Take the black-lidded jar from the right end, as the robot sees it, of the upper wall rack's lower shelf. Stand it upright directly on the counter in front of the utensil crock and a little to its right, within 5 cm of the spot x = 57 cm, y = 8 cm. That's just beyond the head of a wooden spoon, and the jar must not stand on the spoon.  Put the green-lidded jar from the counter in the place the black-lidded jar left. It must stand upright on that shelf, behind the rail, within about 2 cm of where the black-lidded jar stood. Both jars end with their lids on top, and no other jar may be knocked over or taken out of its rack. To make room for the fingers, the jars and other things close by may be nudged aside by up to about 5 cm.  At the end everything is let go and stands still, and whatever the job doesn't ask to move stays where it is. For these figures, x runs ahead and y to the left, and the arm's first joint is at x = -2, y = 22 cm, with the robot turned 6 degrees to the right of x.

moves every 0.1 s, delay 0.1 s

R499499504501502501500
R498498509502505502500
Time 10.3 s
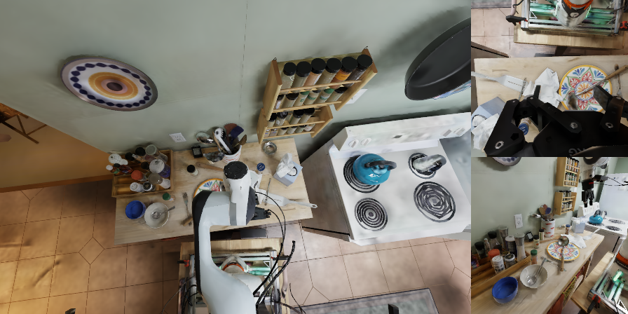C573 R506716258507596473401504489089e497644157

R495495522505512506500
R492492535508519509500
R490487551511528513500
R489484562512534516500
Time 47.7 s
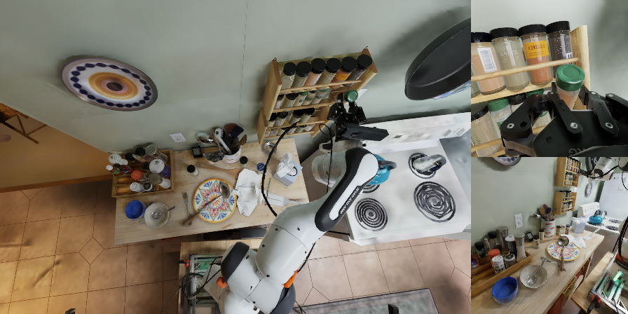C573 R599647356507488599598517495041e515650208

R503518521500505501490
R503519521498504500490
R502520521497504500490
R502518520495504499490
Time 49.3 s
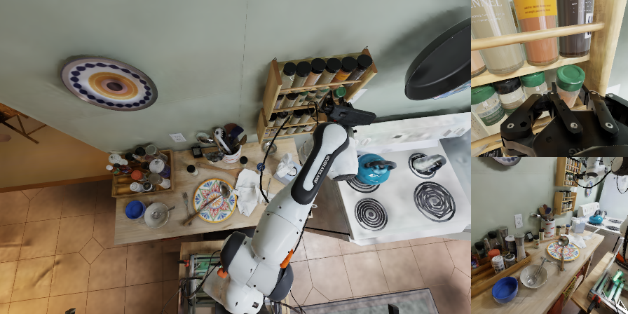C573 R597659366514515598598511485041e515653216

R507502508488502498490
R507502508488502498490
R507503508488502498490
R507503508488501498490
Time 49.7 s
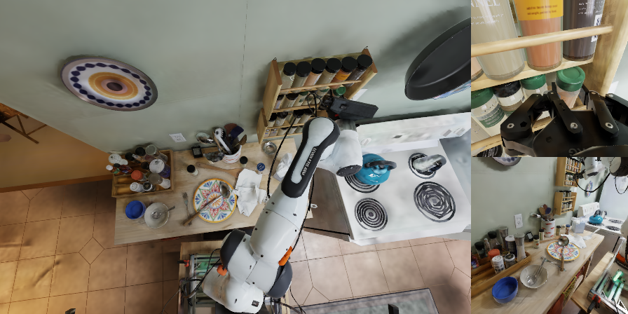C573 R597659367515527595598507482041e515654218

R507503508487501498490
R506503508487501498490
R506503508487501498490
R506504507488501498490
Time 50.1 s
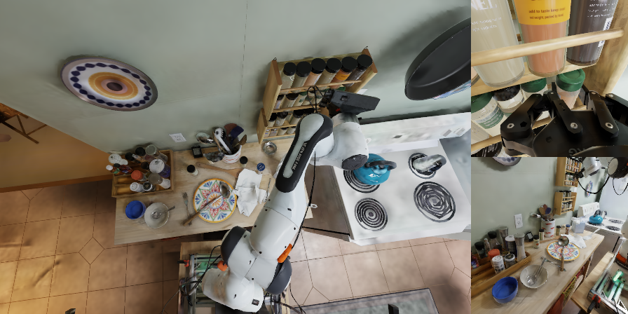C573 R597659368515537592598504482041e515656220

R506504507489501498490
R506504506492501498490
R506503505495501498490
R506503504496501498490
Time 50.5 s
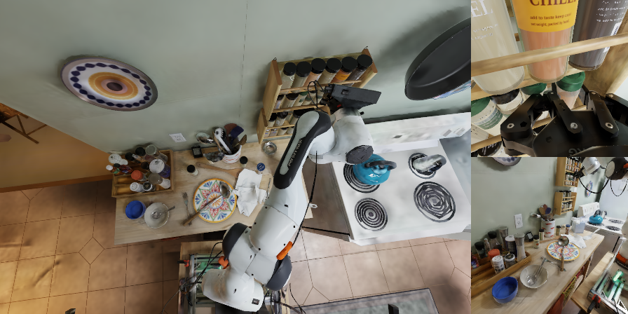C573 R597659368515542589598502482041e515657222

R504503504496501499490
R503503504496501499490
R503503504497501499490
R502502503
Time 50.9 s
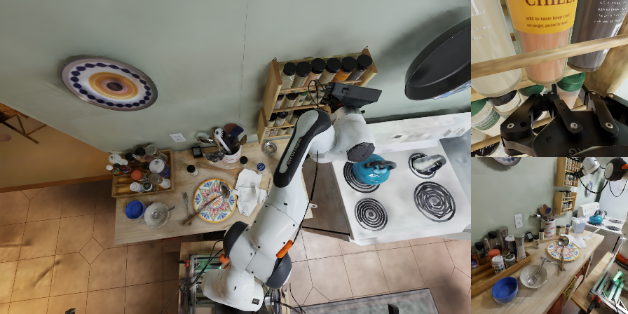C573 R598660369516544588598501481041e516658223

R500502503
R499502502
R498502502
R497502502
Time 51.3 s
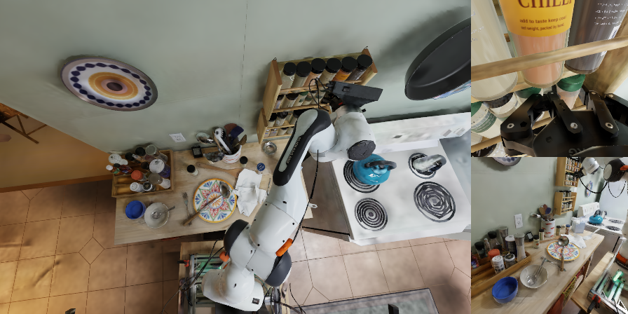C573 R599660369517545588598500481041e516659224

R497502502
R498502502
R498502502
R498502502
R498502502
R498502502500500500514
R498502502500500500508
R498502502500500500508
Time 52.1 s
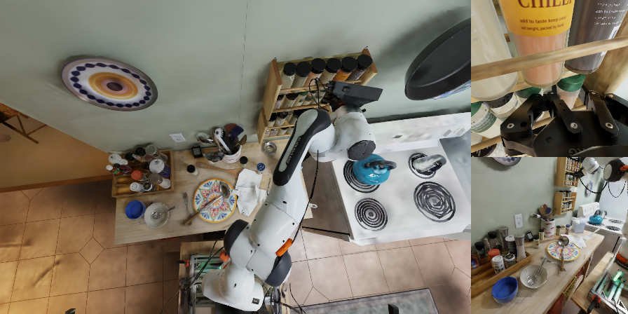C573 R598660369517545588598501481046e516659224

hold
R502501500
R502501500
R502501500
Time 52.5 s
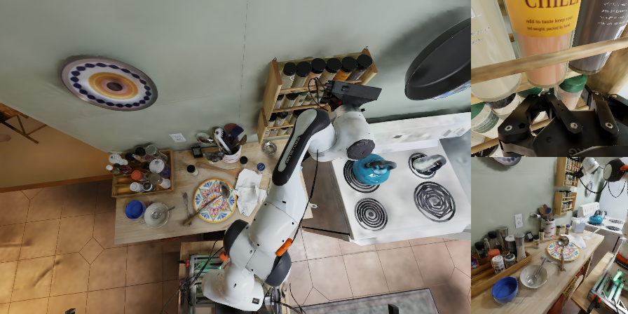C573 R598660369516545588598501481049e516659224

R502501500
R502501500
R502501500
R502501500
R501501495
R500500489
R498500479
R495499468501500499500
R491497449506500498500
R487494433510499498500
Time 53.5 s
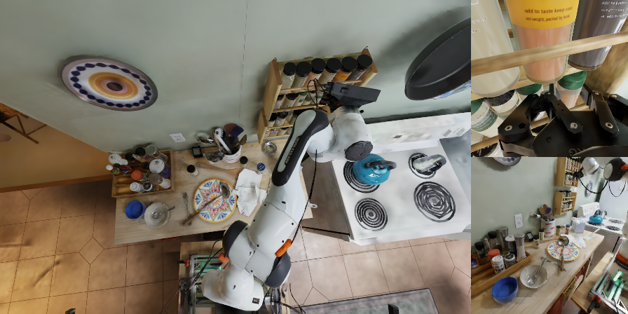C573 R598661368518544588598500480049e515657222

R483493423513498498500
R478496419513498498500
R475498431510498499500
R475501444507498499500
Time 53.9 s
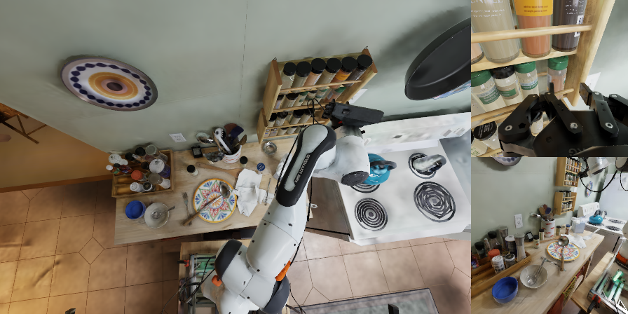C573 R598658351520531593598500479049e510649208

R478502460504498500500
R483502473503498500500
R488501481
R491500485
